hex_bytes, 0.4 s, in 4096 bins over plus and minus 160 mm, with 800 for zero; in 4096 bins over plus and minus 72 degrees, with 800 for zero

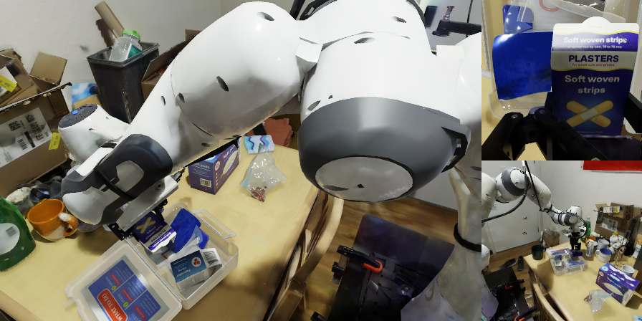R -228 579 492, 14 98 12, -67 18 -72, 71. Camera 673, 0 60 80, 100 0 0

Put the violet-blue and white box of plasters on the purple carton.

80780480F804803800375
